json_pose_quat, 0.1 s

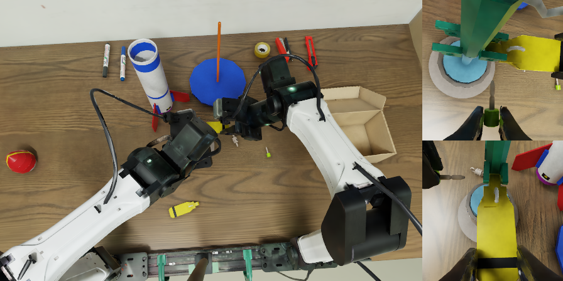R 329 -74 180, 8 70 -71, 100 -2 9, 29. L 274 -1 185, 50 -23 -83, 0 -96 26, 10. Camera 54 -25 835, 34 -2 -94, -7 -100 0
{"right": {"position": [0.329, -0.074, 0.180], "rotation": [0.235, -0.647, -0.661, -0.300], "gripper": 0.029}, "left": {"position": [0.274, -0.001, 0.185], "rotation": [0.128, 0.957, 0.034, 0.258], "gripper": 0.010}}

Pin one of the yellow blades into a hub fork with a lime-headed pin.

{"right": {"position": [0.330, -0.074, 0.185], "rotation": [0.233, -0.645, -0.661, -0.305], "gripper": 0.000}, "left": {"gripper": 0.000}}
